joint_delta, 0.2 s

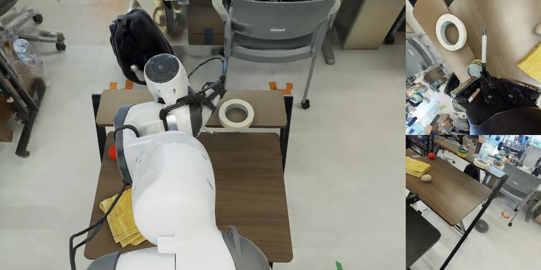R joints 7 44 0 -84 -9 145 -49, 790 95 221, 30 -4 -95, -85 45 -29, 12. Camera 245 2 1034, 51 3 -86, 5 -100 -1

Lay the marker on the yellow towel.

R541460481435485464565489
